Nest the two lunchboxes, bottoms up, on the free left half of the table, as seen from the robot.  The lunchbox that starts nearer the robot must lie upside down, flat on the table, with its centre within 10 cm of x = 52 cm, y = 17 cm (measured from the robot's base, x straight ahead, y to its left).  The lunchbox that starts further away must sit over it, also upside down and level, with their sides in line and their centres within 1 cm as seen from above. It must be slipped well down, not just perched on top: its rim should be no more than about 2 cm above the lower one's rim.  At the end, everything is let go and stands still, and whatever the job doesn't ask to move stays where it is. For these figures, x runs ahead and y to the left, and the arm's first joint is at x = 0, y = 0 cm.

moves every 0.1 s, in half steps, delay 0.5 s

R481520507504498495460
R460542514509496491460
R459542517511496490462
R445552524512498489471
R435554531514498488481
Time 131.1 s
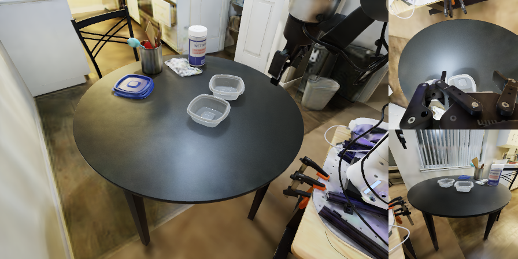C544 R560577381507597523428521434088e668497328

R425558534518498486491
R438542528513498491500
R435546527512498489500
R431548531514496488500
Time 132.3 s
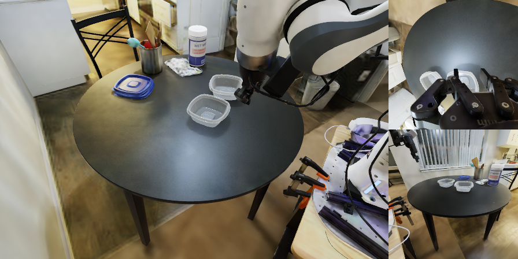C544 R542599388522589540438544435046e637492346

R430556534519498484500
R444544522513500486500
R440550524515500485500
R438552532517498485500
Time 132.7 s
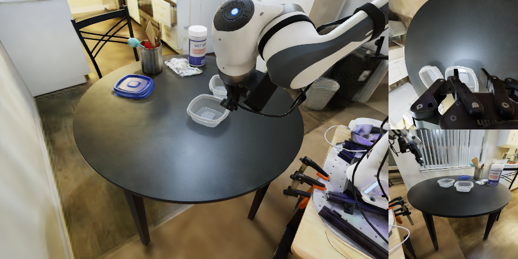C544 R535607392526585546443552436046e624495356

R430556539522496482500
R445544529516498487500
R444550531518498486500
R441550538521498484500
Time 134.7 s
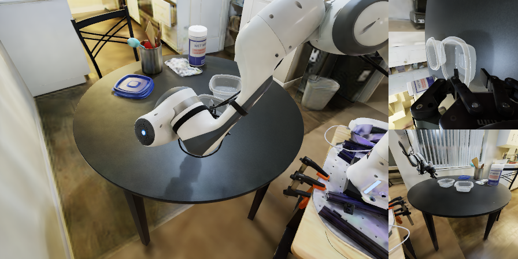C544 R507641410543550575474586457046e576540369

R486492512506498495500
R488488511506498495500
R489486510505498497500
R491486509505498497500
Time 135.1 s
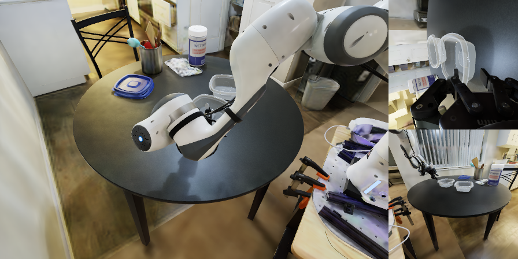C544 R505643411544548576476588459046e574544368

R491486509505498497500
R494488505
R495494503
hold
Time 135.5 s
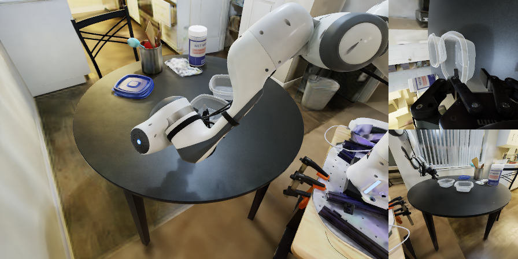C544 R504644412544546577477589460046e573546367

hold
hold
hold
hold
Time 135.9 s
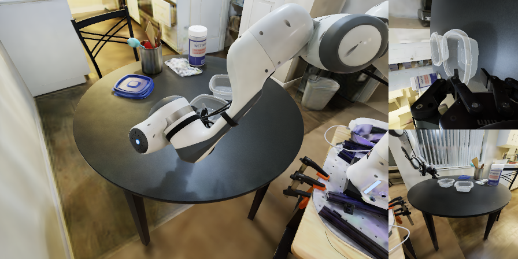C544 R503642413544544578478590462046e573547367

hold
R506508508
R511516517
R515532524
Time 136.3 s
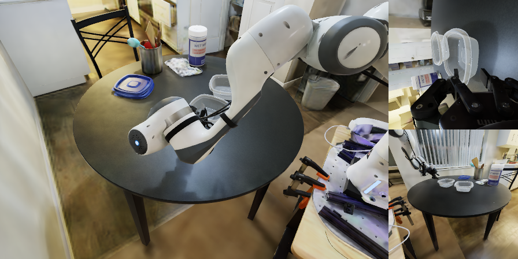C544 R503642413544544579479590462046e573548367

R516546530
R516550530
R516548530
R519534537
R524522542497500506500
R526514541497500506500
R526508536497498506500
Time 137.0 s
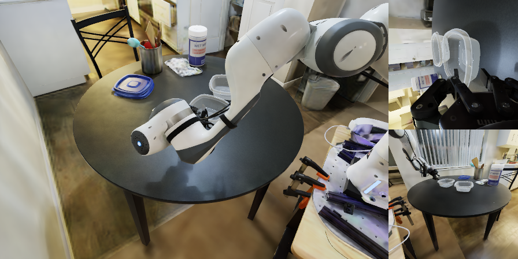C544 R505645416545542579480591463046e573549368

R520504526497498506500
R516500514498496505500
R514498506498496505500
R512498501498496505500
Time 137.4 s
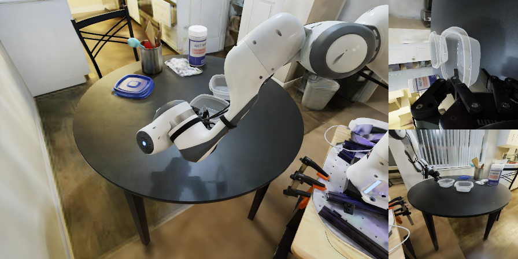C544 R508649423546542578481591463046e573551370

R512498501497496506500
R510498502497496506500
R510498502497498506460
R510498502498498505460
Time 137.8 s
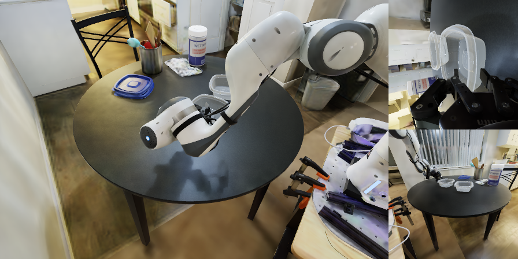C544 R509650426547542578480591463046e573551372

R510500502498498505460
R512500498498498505467
R514502497499498503476
R515504494500498500485
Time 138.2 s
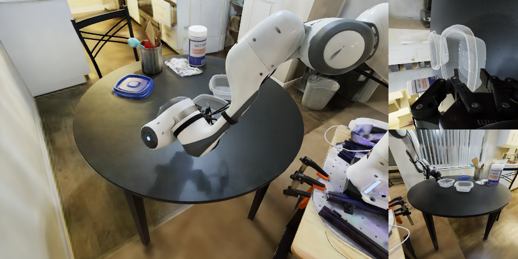C544 R509650426546542578481591463045e573550372

R511506494499500498485
R504506495499500498485
R501504497
R497504499
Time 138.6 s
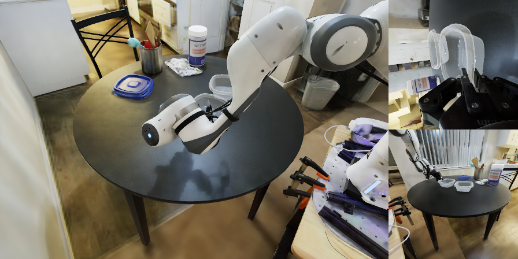C544 R509649427544544578478590462015e574548373

R497504499
R497504499
R497482499
R497462499
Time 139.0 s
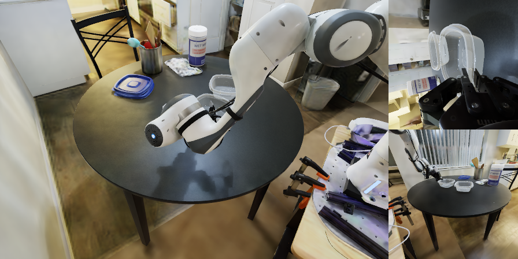C544 R511649427544544578479590462015e575546373

R504416507500498500490
R513374516499496498490
R538364543498488496490
R560372568498482496490
R575414580498478496490
R580452585500476496490
R578478581502474495490
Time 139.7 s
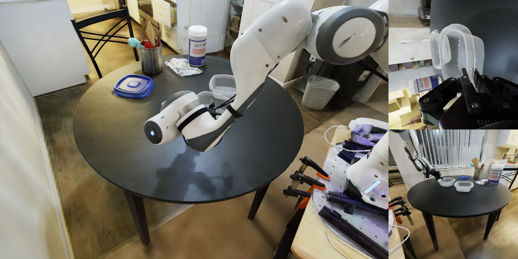C544 R510643428543543579478590463015e578541374

R556488556502480495490
R550488553502480495490
R546484557501478497490
R547482568502476499490
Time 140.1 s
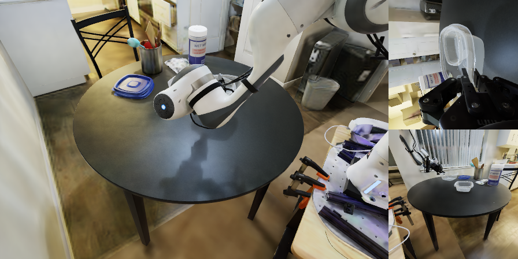C544 R517628439537544582480590461015e586527376

R539482558502482499490
R543482561503482501490
R538482559504482500490
R535482559504480500490
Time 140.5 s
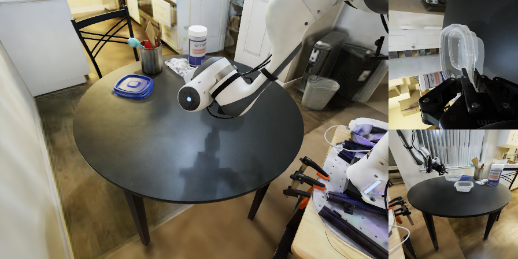C544 R526629449530544585486590459015e594519379

R532482553503482501490
R520480539504488503490
R514480531504490503490
R505480527504490503490
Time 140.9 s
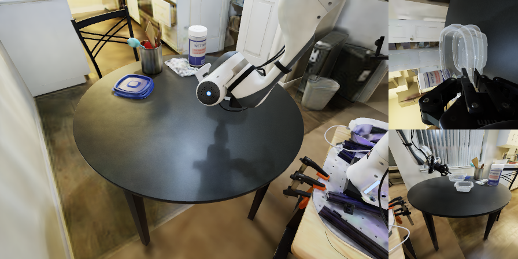C544 R533629459523544587490590457015e600514381

R502480526504490503490
R502480526505492502490
R502480526505492502490
R499482525505492502490
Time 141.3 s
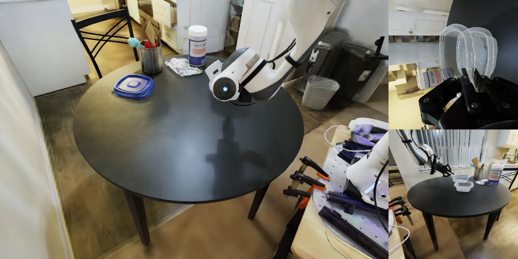C544 R539629465517544588493590457015e604512382

R499482525504494503490
R499482525504494503490
R495480521504494503490
R492480515504496503490
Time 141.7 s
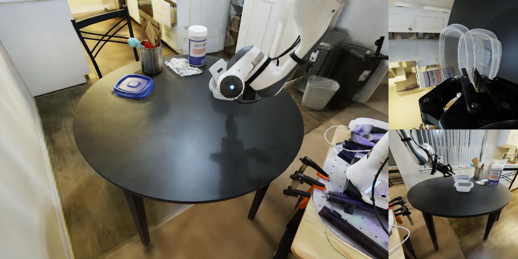C544 R541629468514544589495590456015e606510382

R489480513505496502490
R488480511505498502490
R488480511505498502490
R488480511505498502490
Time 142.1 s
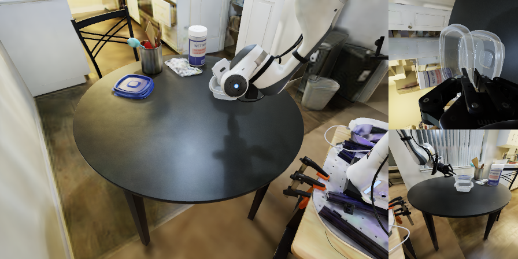C544 R542629470513544589495590456015e607510383

R488482511
R491488509
R492494506
R494498505
R496500505
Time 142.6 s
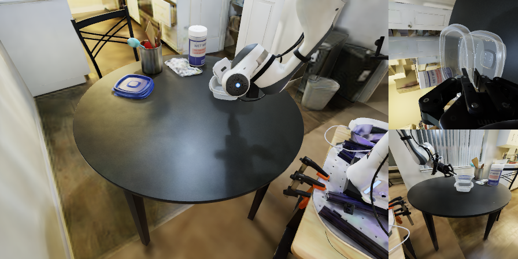C544 R542628471512544589496590457015e607509383

R496500502
R496502502
R498504501
R498504501
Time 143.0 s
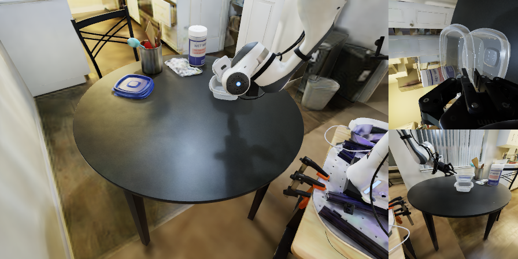C544 R542626471511543590495590458015e608509382

R498504501
R498504501
R498504501
hold
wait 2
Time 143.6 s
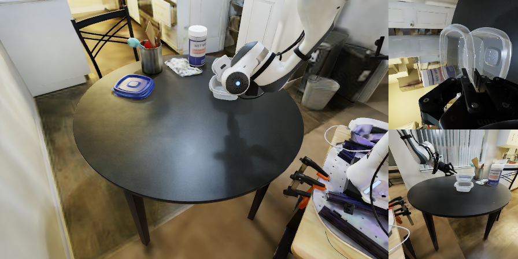C544 R541626472511542590495591458015e607509382

hold
hold
R498514496498502501490
R495530494
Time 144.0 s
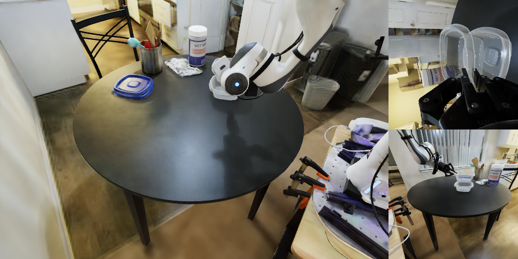C544 R541626472511542590495591458015e607510383

R490552494496506502490
R490568494496506502490
R491572496498506501490
R495570498
R496554500
R495540503
R495520503499500503514
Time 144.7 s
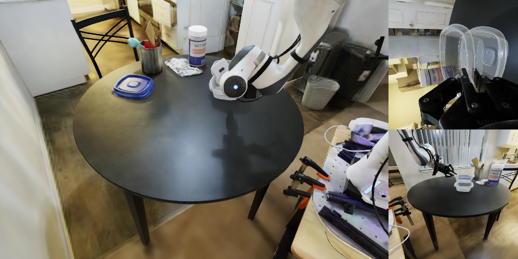C544 R540631471512543590495590457015e604512384

R496508500501500502508
R494500488501500502508
R494498476
R493498465
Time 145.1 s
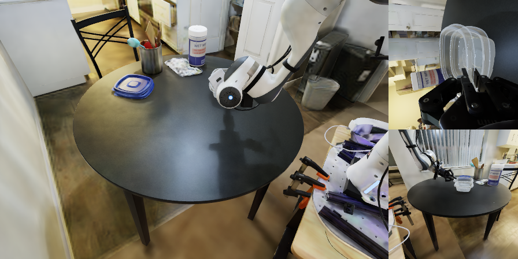C544 R540640470514544589495590457015e600517387

R497502459
R508514460509502500507
R520528460519504497507
R522540468525504496519
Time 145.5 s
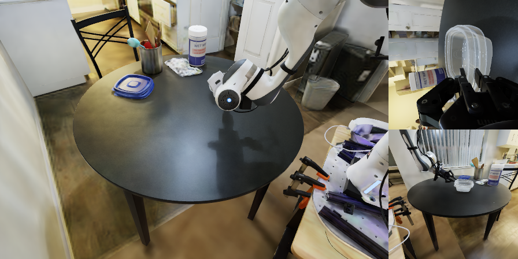C544 R539642470513543589494590457023e599519387

R515546477529502496514
R512536501521500498511
R506522524513500500500
R503510528
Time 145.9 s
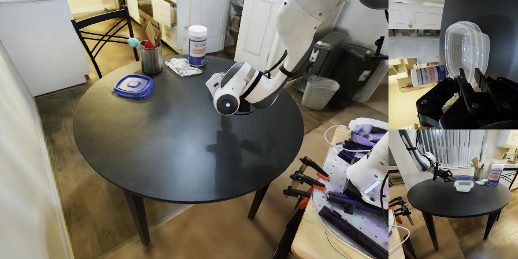C544 R538642466513539591495592462030e596520385

R504500534
R504500529
R504502525
R505508522
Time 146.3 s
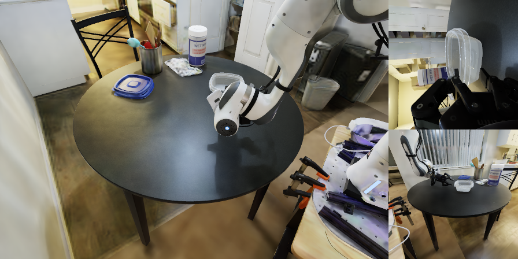C544 R540647463515527595497596473044e591526384

R505510518
R505512518494498501500
R505514518494498501500
R506514520494498501500
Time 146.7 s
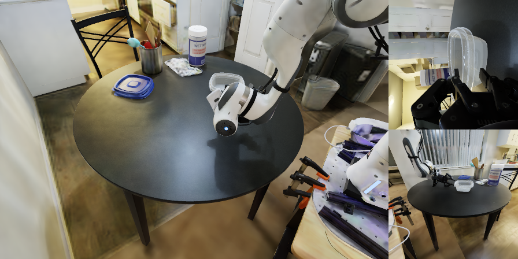C544 R540646467515524596497597476044e590528385

R504516516492500502500
R503516510492500502500
R501516506492500502500
R501516502492498502500
